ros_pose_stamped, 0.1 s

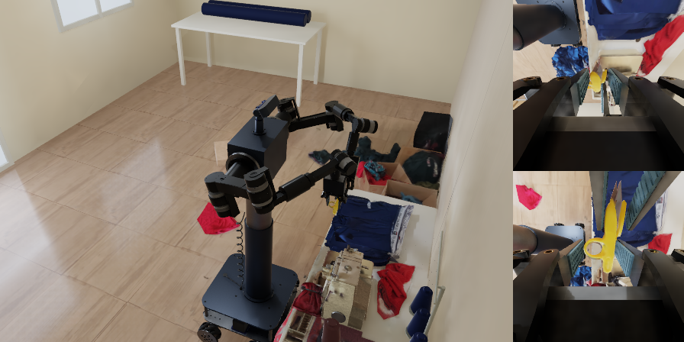R 396 -36 328, 0 30 -95, 100 1 0, 47. L 415 4 345, -1 -41 -91, 100 0 -1, 30. Camera 671 -1574 1574, -33 75 -57, 92 40 0
right_pose: {position: {x: 0.3958, y: -0.0364, z: 0.3283}, orientation: {x: -0.696, y: -0.701, z: -0.108, w: 0.110}}
right_gripper: {position: 0.0469}
left_pose: {position: {x: 0.4149, y: 0.0044, z: 0.3454}, orientation: {x: 0.691, y: 0.692, z: -0.149, w: 0.145}}
left_gripper: {position: 0.0296}

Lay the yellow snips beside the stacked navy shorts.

right_pose: {position: {x: 0.3961, y: -0.0366, z: 0.3281}, orientation: {x: -0.696, y: -0.702, z: -0.108, w: 0.109}}
right_gripper: {position: 0.0363}
left_gripper: {position: 0.0177}
